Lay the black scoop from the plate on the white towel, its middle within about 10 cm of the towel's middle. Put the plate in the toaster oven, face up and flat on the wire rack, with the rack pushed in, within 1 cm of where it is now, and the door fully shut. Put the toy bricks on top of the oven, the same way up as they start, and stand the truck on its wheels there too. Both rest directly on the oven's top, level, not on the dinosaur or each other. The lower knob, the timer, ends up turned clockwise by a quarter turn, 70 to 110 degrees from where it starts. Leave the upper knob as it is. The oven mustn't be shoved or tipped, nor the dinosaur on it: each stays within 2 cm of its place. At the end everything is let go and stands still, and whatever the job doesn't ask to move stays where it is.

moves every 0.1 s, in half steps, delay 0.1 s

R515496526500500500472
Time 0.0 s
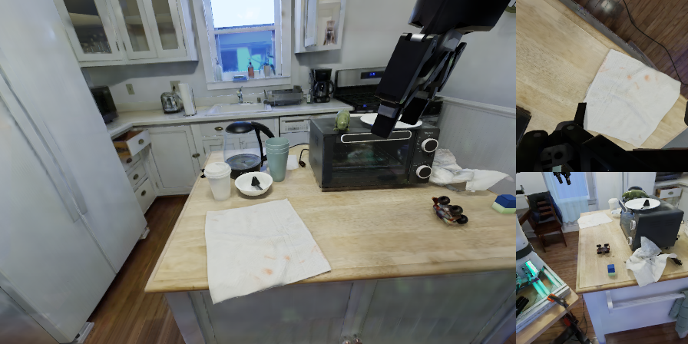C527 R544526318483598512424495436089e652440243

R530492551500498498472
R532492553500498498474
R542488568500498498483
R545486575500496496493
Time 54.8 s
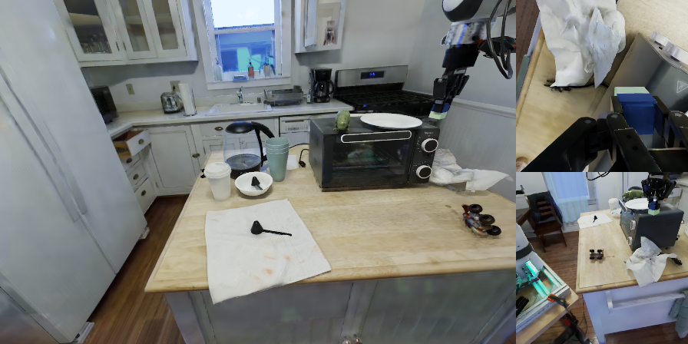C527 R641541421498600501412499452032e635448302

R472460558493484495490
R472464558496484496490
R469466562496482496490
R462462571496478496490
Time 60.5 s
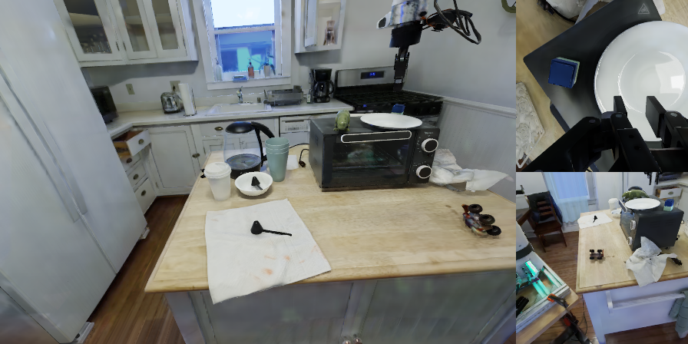C527 R609527426508600499453503412026e625454309

R431514427504466500500
R431518427504466500500
R431520429504466500500
R434522431504466500500
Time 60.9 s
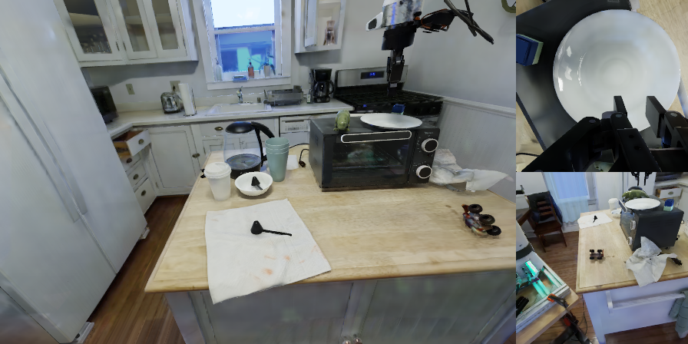C527 R598528415510599499465503406026e625449301

R436528433506466497500
R438534435506466497500
R443536440506468497500
R457530455504472500500
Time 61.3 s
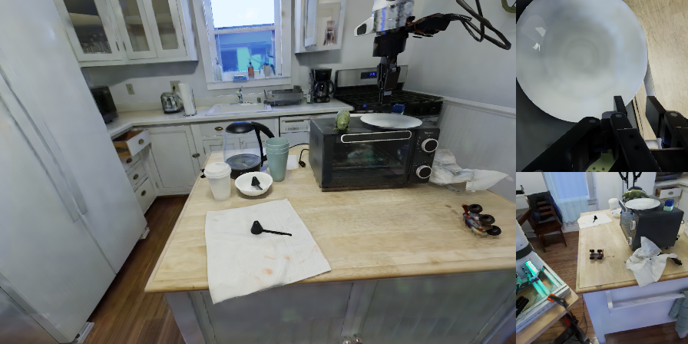C527 R588533405514599501478504402026e624446295

R472534471504476502500
R484536484506478501500
R491538493506478501500
R491536495504480502500
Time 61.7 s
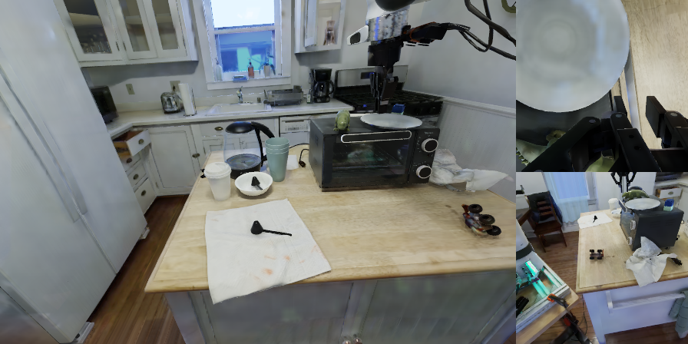C527 R585538400515599503487505401026e624445292

R487530495504482504500
R488522499504484504500
R488518499504486504500
R488518501504486504500
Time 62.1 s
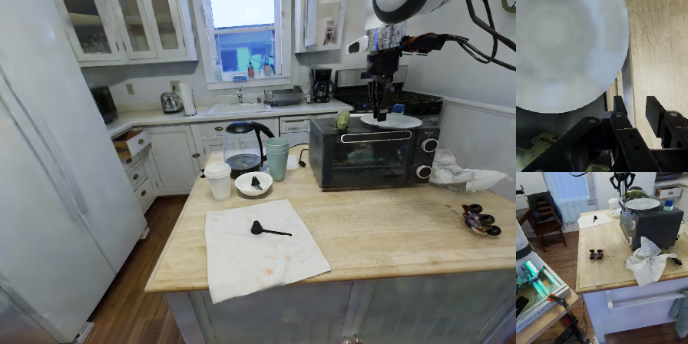C527 R585542399516599503492504400026e624445292

R488518501504486504500
R488516501504486504500
R490510503504488504500
R491504505504490504500
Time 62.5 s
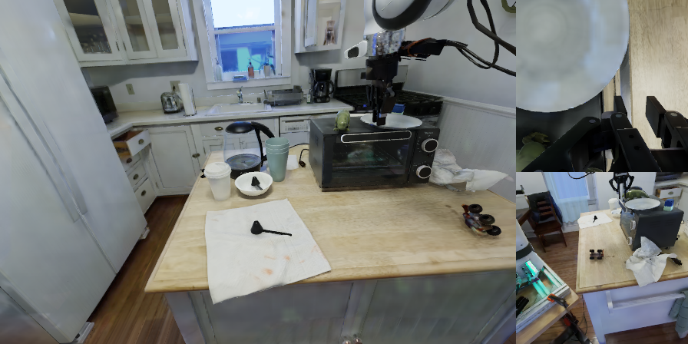C527 R584544398516599504495504400026e624445292

R491500507504492504500
R491500507504494504500
R494500505504494504500
R496500502
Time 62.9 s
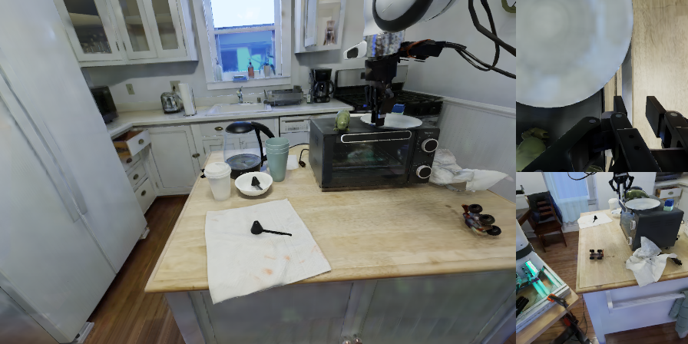C527 R583544399515599506498506400026e624445291

hold
hold
hold
hold
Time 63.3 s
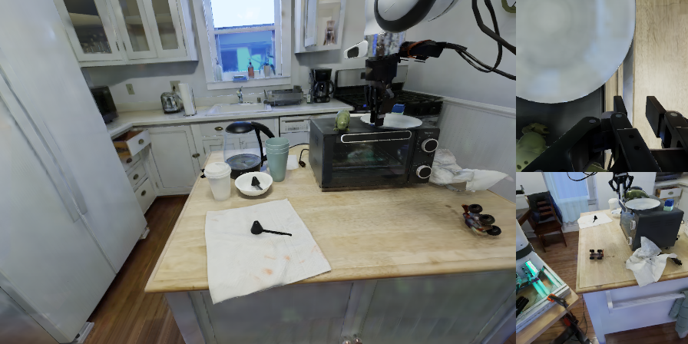C527 R583544398514599507499507400026e625444291

hold
R498492504498502500500
R494484505494502503500
R498494504
R500506502496502500500
R502520498498502500500
R502532498
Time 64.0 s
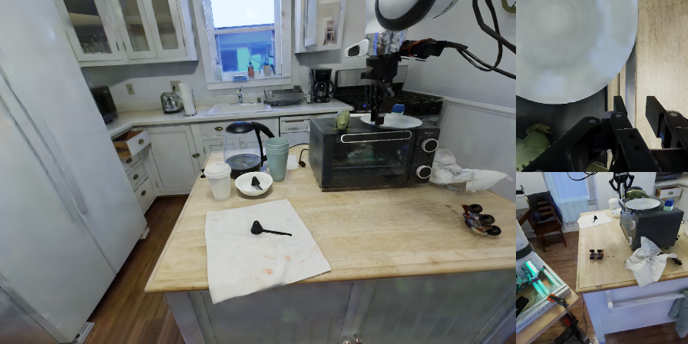C527 R583544399514599507499507400026e625444291

R502540500
R502542504
R503544508
R503544510
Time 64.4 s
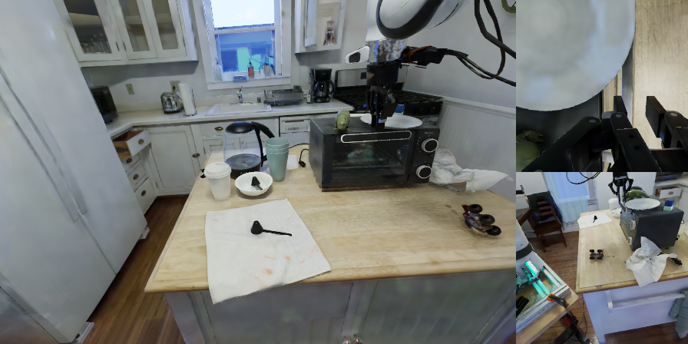C527 R584549398514599507499507400026e625444291

R503544510
R503544510
R501534510
R499522510
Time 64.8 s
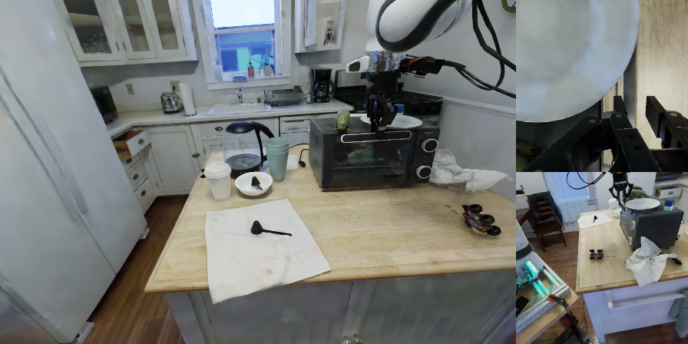C527 R585554398514599506499506400026e624445293

R498514502504502498500
R500508496506502495500
R500508480511502495500
R498506466513504494500
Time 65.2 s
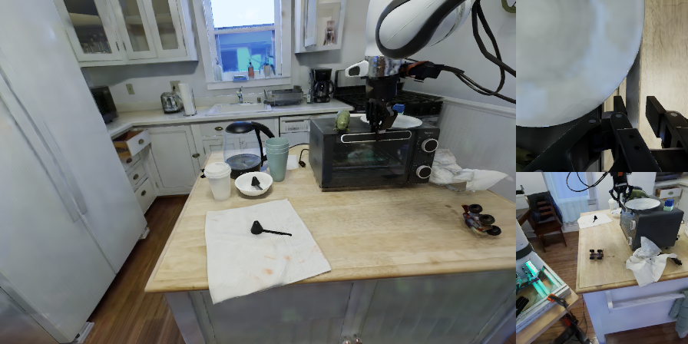C527 R585556398515598509501509400026e624445292

R496506446519506494500
R496506432523508491500
R499512422529508491500
R498518412531508490500
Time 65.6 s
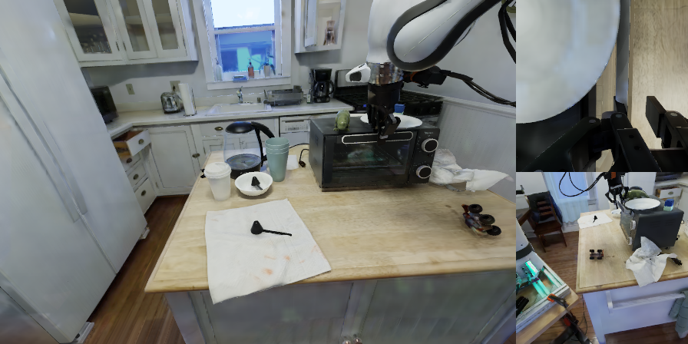C527 R585557392520596519502519402026e626443287

R499528407533510492500
R501534405533510492500
R503542407535512492500
R506548411537512492500
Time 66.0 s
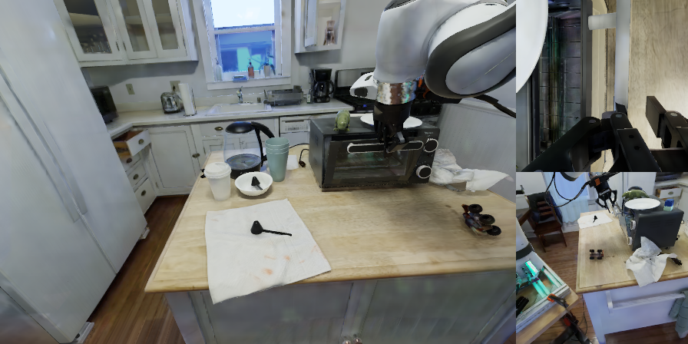C527 R584562380527590535502536407026e629440279

R505534439528512497500
R504540447528512497500
R503544453532512496500
R503532470528512497500
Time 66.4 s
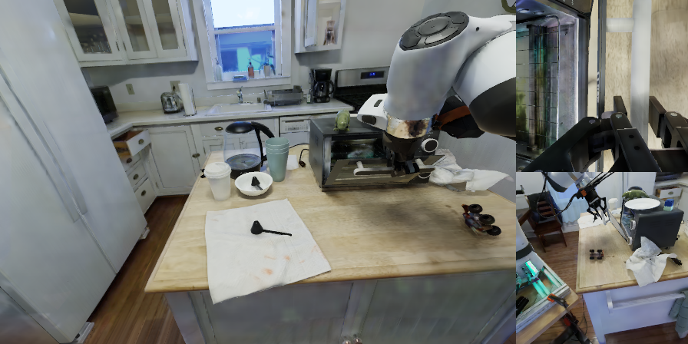C527 R585570369531583547502549413026e629439277

R502544468530512495500
R503552471533514492500
R502540486529514493500
R501550488532512494500
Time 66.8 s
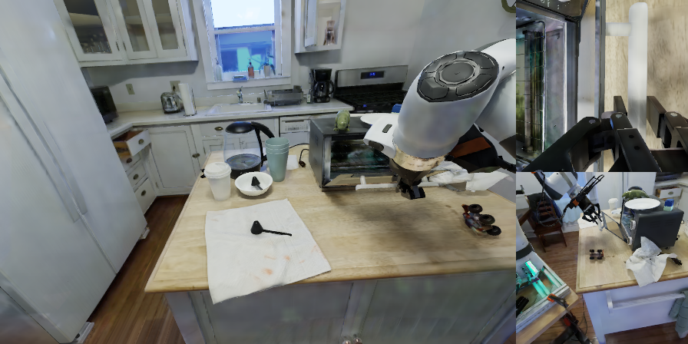C527 R585578361533576556501559419026e625440278

R499554494534510496500
R498540504530510497500
R499544506530510499500
R497540510530508499500
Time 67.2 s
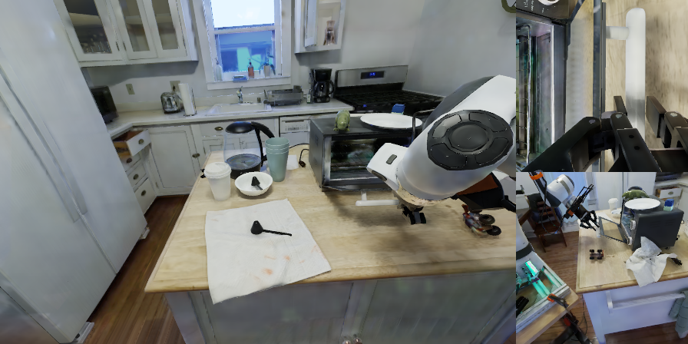C527 R585586357535570563501567426026e619443282

R496530517528506499500
R494528515526506499500
R492522517526506499500
R490518519526506499500
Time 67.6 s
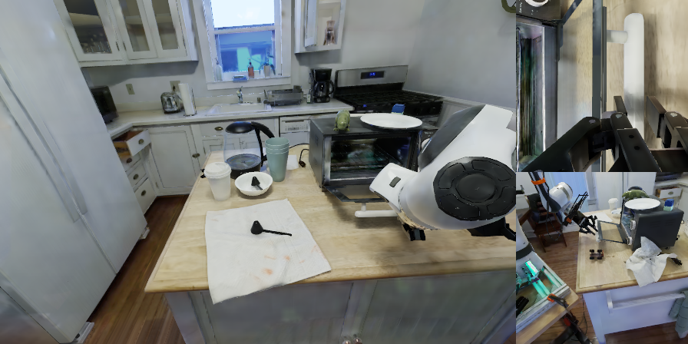C527 R586592355535564568500572431026e613446285

R489510523522506499500
R487506526522506499500
R485504530522506499500
R485506528520506500500
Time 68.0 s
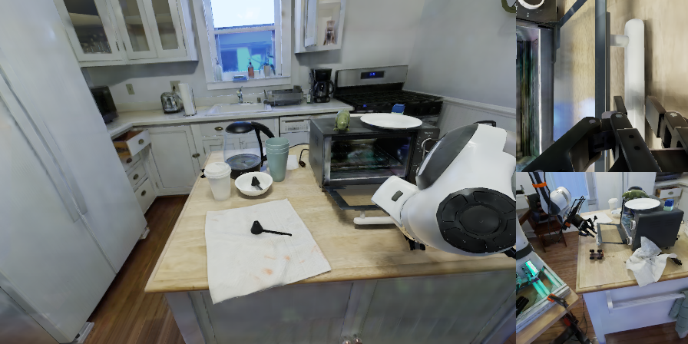C527 R586595354536561571500576435026e609448287

R487506528518504500500
R487510526518504500500
R488510521518504500500
R488508519516504500500
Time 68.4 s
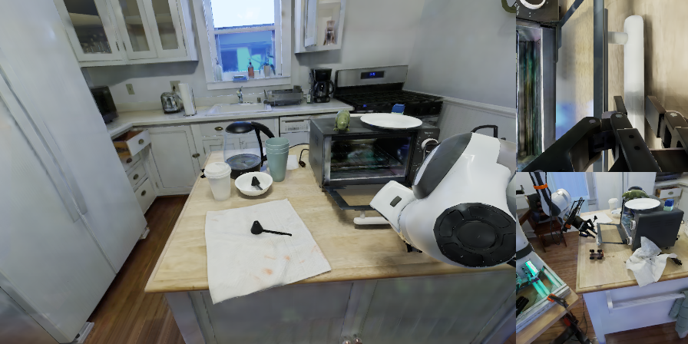C527 R586596355536558573500578438026e607450288

R488504519514504500500
R488500521514504500500
R489496523512504501500
R489496523512504499500
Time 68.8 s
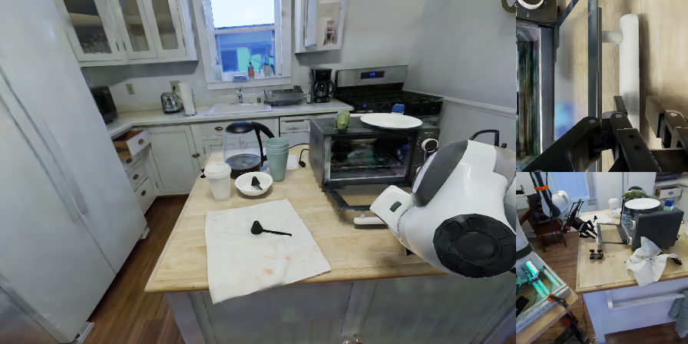C527 R586597355536556574500580440026e605451289

R490498517510504499500
R494498515508502499500
R495498513
R499496508
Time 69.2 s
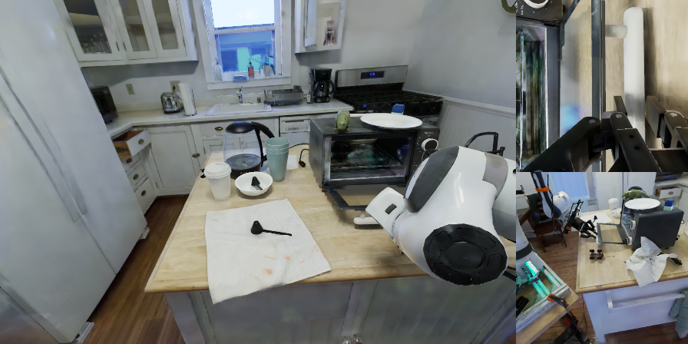C527 R584598356537553576499582443026e603452290

R501494506
R503492506
R502492504
R492478483
R482462462
R466438431500502502500
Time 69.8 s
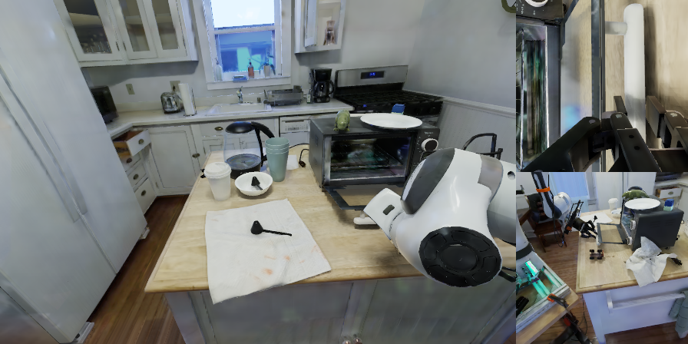C527 R584597356537553576499582443026e602452289

R455416403
R460386416502502504500
R477366438503504506500
R507360487505508506500
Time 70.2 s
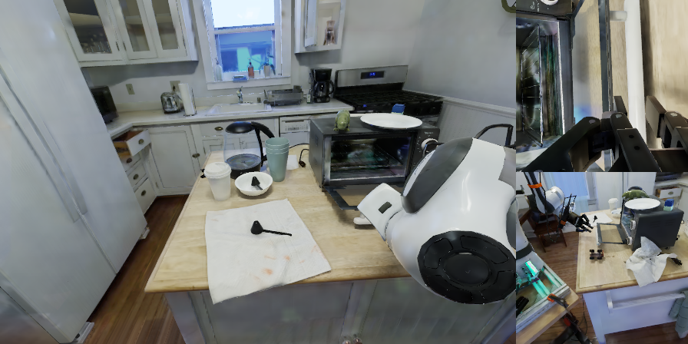C527 R574585347537551578495585447026e607447281

R527362525503508506500
R540374554503508506500
R548386569500508504500
R554398580500508504500
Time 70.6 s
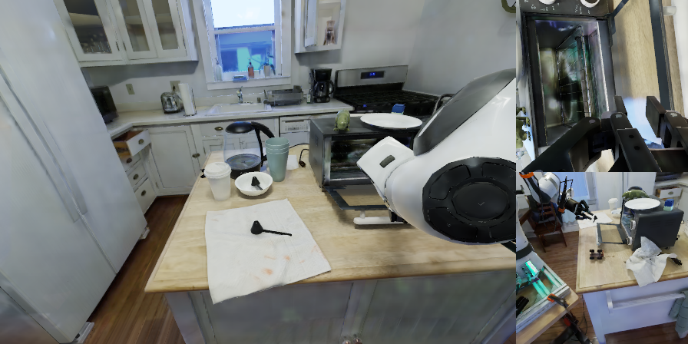C527 R574564356538548579488587453026e619441273

R550408585500508504500
R545416593500504504500
R540422600500502504500
R535442595500500504500
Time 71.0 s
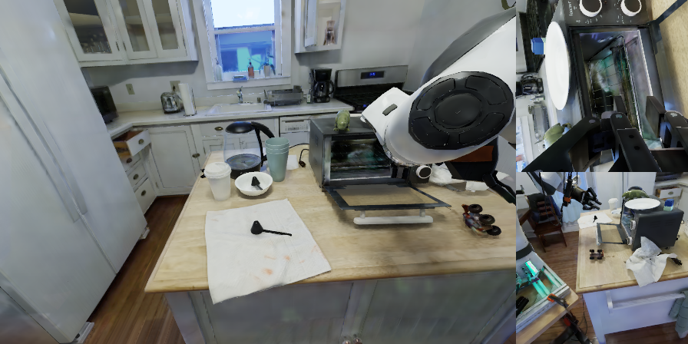C527 R582549370542545579483589458026e627439271

R532458587500500502500
R527476573
R516490552496496500500
R511506545496494500500
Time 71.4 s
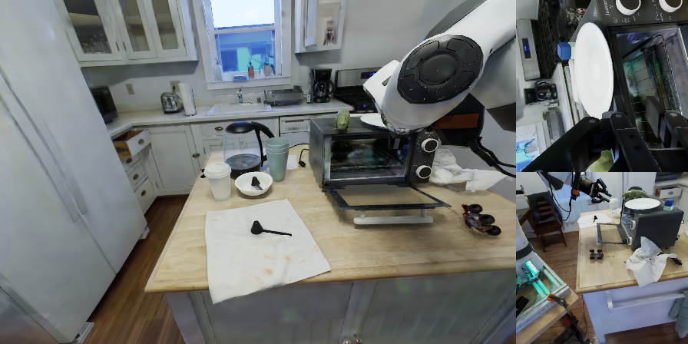C527 R587541383544542579481591463026e630438271

R511516539494494501500
R510524535494494501500
R510528533494496501500
R505528528494496501500
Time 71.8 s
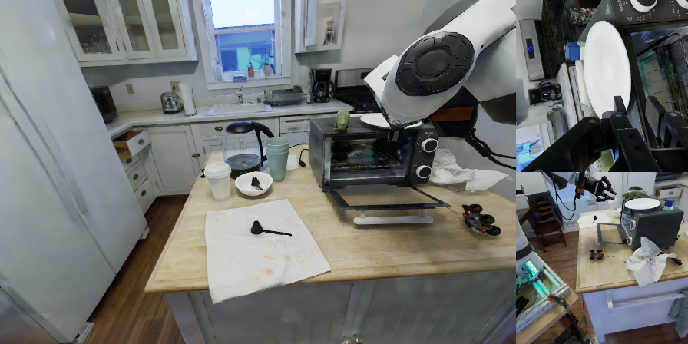C527 R590540389544541580481591464026e630439273

R503528524494496503500
R500528520494496503500
R500526520494496503500
R500526518494496505500
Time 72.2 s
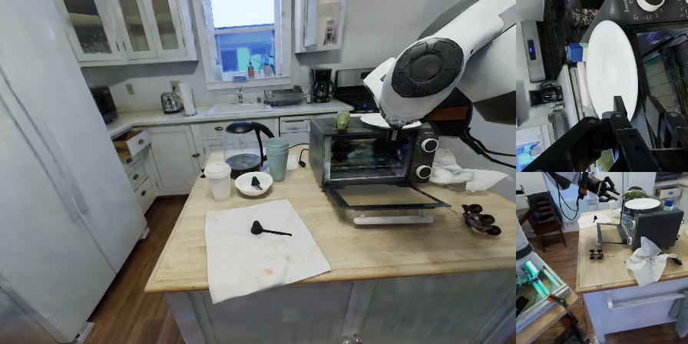C527 R591540392545540580481592464026e629439275

R500526516494496505500
R497526510494496505500
R497526506494494503500
R494526503494494503500
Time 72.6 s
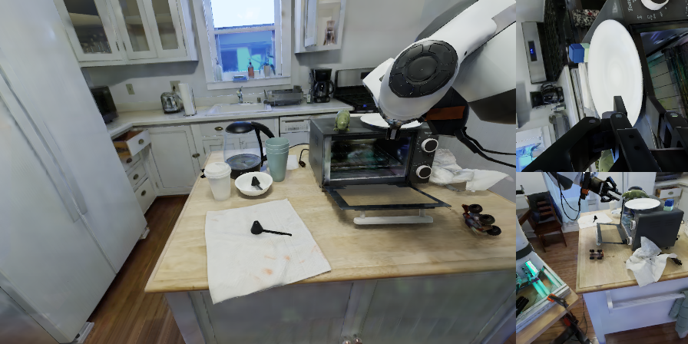C527 R592540394545540580481592465026e628439276

R494526501494494503500
R494524499494496505500
R494524499494496505500
R496520498494496503500
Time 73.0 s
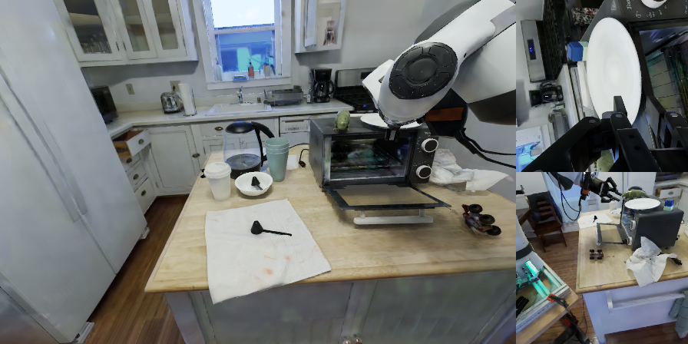C527 R591542394544541580481591464026e628440276

R498514498
R500508498
hold
R500498496
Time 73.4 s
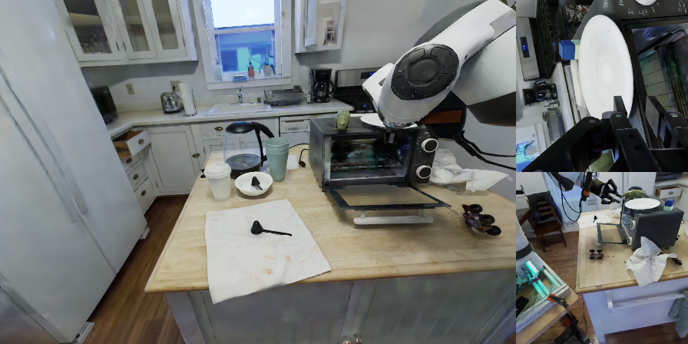C527 R591544395543543579480590462026e627440277

R500498496
R502498496
R502498498
R504498498
